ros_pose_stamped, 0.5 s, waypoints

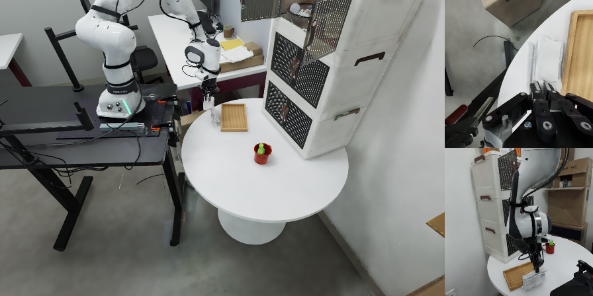R 371 203 154, -15 3 -99, 99 -8 -15, 9. Camera 395 -976 985, 3 69 -73, 100 -6 -1
pose: {position: {x: 0.3715, y: 0.2028, z: 0.1544}, orientation: {x: -0.734, y: -0.675, z: 0.044, w: 0.062}}
gripper: {position: 0.0090}

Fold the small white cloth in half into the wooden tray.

pose: {position: {x: 0.3824, y: 0.2079, z: 0.1492}, orientation: {x: -0.730, y: -0.679, z: 0.051, w: 0.055}}
gripper: {position: 0.0000}
